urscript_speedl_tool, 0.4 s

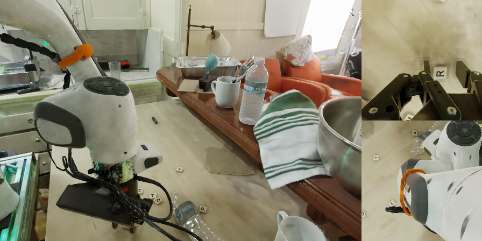R -118 454 337, -1 100 2, -97 -1 25, 42. Camera 474, 1 46 89, 100 -3 0

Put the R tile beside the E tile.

speedl(in_tool([0.000, 0.002, 0.001, 0.00, -0.01, 0.00]), a=5)
rq_move(137)
